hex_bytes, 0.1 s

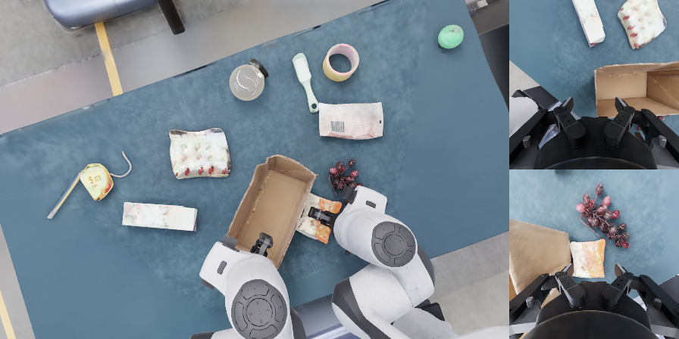R 197 875 -66, -7 100 4, 92 7 -39, 85. L -8 762 -148, -5 100 -2, 46 4 89, 85. Camera 952, 0 100 7, 100 0 0

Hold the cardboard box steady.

8037FF8267F7805806005804804851800804809000
